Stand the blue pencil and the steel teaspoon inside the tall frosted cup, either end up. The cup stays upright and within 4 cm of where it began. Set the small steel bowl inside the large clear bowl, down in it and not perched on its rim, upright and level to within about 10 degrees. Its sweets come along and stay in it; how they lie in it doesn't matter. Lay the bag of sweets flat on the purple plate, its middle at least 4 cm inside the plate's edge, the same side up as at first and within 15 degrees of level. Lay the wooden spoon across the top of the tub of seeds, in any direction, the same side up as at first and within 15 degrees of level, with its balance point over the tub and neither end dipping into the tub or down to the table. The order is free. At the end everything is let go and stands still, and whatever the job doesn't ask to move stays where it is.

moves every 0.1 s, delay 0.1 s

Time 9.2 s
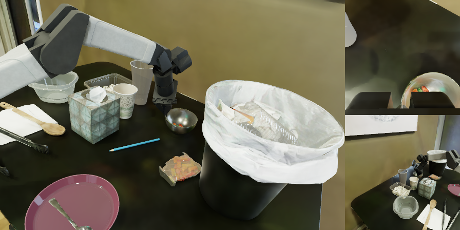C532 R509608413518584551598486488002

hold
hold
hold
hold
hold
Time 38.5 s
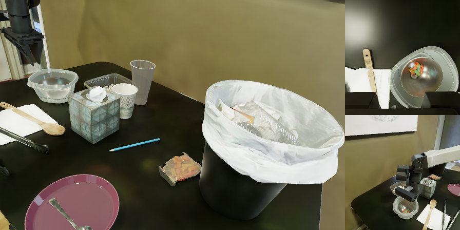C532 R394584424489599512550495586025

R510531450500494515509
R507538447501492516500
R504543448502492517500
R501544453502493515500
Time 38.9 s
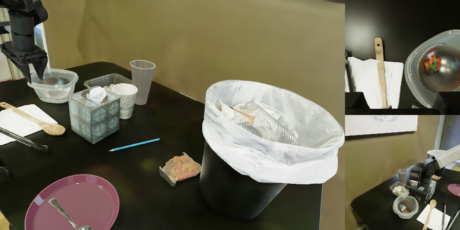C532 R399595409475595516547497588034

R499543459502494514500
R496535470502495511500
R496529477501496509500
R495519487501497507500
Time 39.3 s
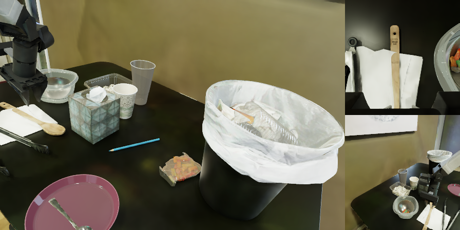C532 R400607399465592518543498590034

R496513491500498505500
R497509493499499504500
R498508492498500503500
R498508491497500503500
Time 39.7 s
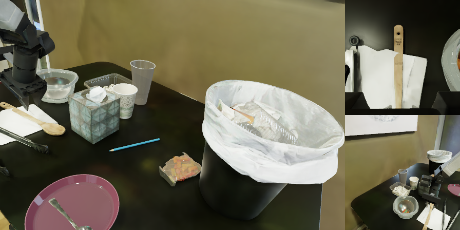C532 R399609399463591520541497591034

R498507491497501503500
R498507491497501503500
R499507491497501502500
R499506493497501502500
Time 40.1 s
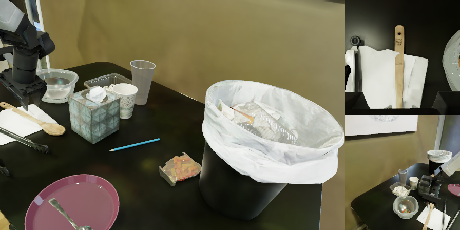C532 R399610398462590519541498591034

R499505496
R499504497
R500504497
R500504497
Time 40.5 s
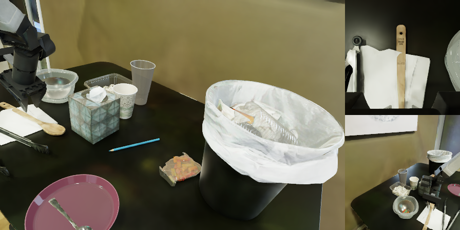C532 R399610398461590519542499591034

R500504497
R500504497
R500504498
R500503498
hold
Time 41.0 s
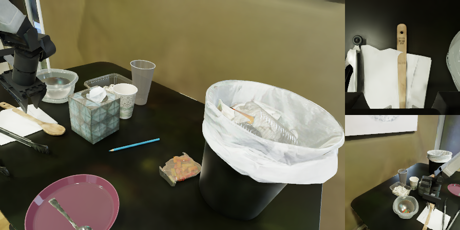C532 R399611397461590518542500591034

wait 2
R500503500
R500507501
R501514501
R501518502
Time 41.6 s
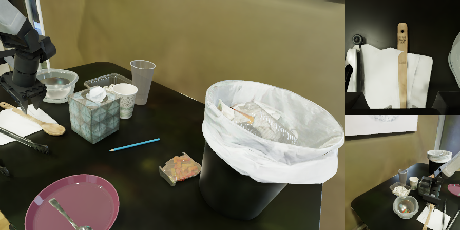C532 R399613397461590518542500591034

R500518501
R500516500
R500511501
R500508502
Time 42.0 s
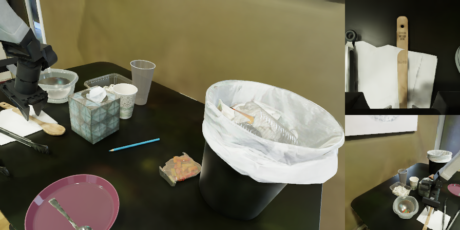C532 R399619397461590517542501591034

R501504502
R501502502
R501500503
R500500503
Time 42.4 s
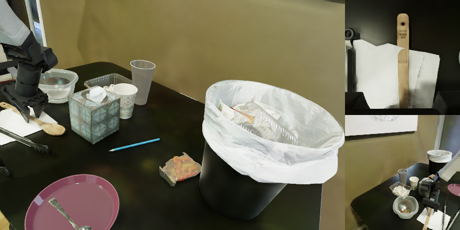C532 R399620397461590517542501591034

R501500503
R500500503
R500500502
R500500501501500500472
R500500501501500500472
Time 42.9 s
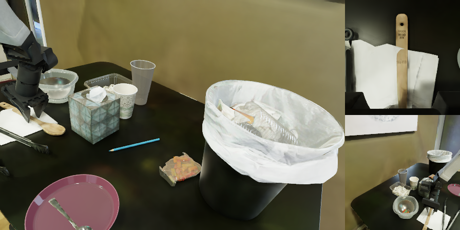C532 R399620397461590518542500591020

R500500500500500500487
R500500500500500500493
R500500500500500500493
R500500500500500500493
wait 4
R500495500
R500490500
R499478500
R499466503501501500490
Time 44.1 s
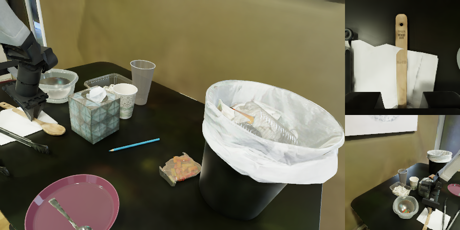C532 R399619395460591515542503591014

R497451511504504499490
R495439523509507498490
R494435528510512498490
R493437526508514498490
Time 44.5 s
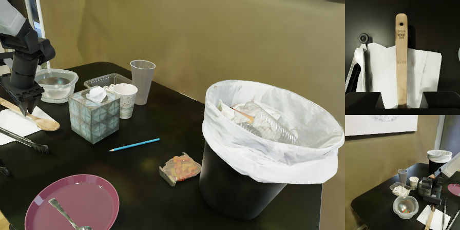C532 R397608395461591516547505588014

R496446523506516499490
R500451522505518498490
R505456525505519498490
R508457527505520498490
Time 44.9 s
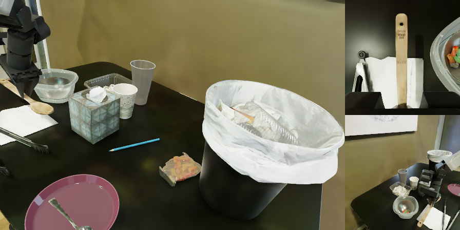C532 R397597399464591522560504580014

R514458532505523498490
R520460534505525498490
R526466538504529498490
R533474538502532499490
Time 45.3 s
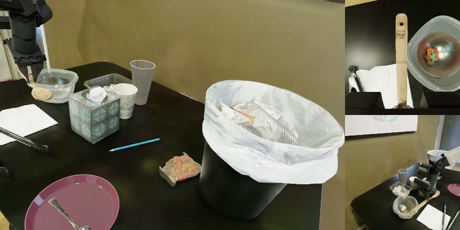C532 R400586410472590533576500565014

R538484539500536500490
R541489541499538500490
R545492545500540500490
R548494547501541499490
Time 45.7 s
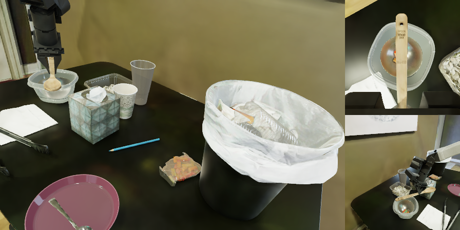C532 R412585423484590540594501534014

R551499546501540499490
R552502543501539500490
R550505538501536500490
R548506534501533499490
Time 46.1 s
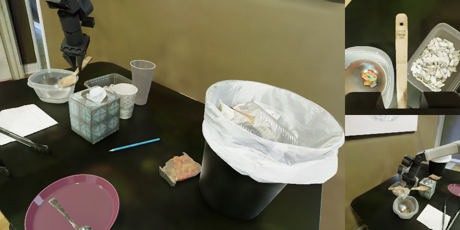C532 R428588438500591542600501497014

R542506528502529499490
R537506525502525499490
R530506517502520499490
R525506515503516498490
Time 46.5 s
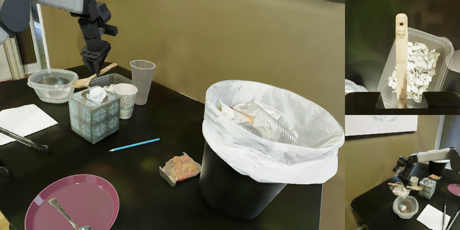C532 R440594446511591540596501472014

R517508509502511498490
R512509508502508498490
R508511507502505498490
R506513506502504499490
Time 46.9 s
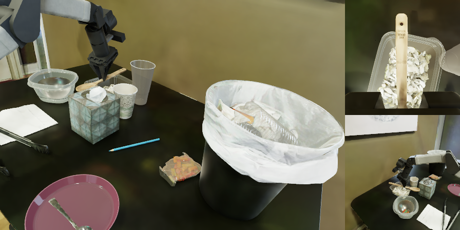C532 R444598448515590540593500464014

R504513502
R502515497
R502512496
R502508497
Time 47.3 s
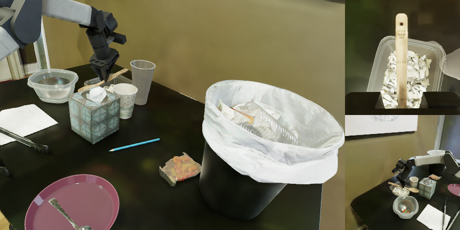C532 R444601449515590541593501463014

R502505498
R502505498
R502505498
R502504498
R502503499
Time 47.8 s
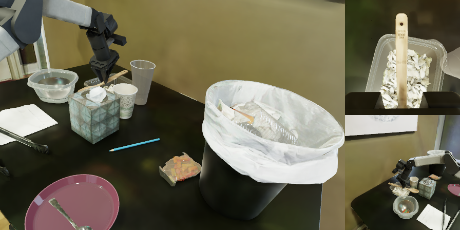C532 R445601449516590541593501463014

R501503499
hold
hold
hold
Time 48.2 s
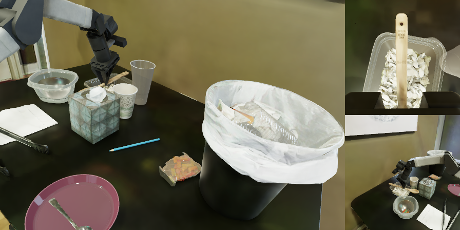C532 R445602448516590540592500462014

hold
R500499500500499500515
R500499501500499500515
R500499501500499500514
hold
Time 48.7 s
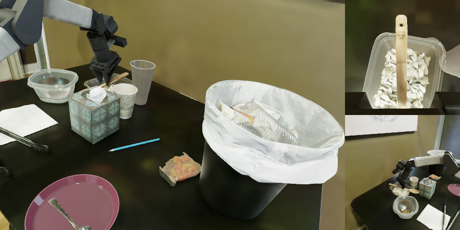C532 R445602448516590540592500462028

hold
hold
R500498501
R500496502
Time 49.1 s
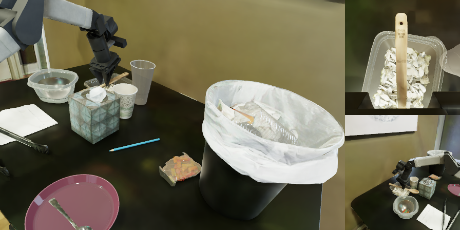C532 R445603448516591539592500462028

R500496502
R500491502
R500486502
R501476500
R501470499501498499500
